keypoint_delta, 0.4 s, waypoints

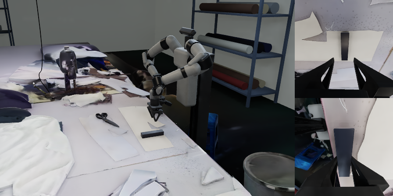R 78 789 1934, 1 100 2, -95 1 -30, 34. L 44 697 1546, -1 100 0, 32 1 -95, 55. Camera 822, 0 34 94, 100 0 0

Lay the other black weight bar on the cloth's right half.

R499467497466501485531500505 L500500500501501496498500504
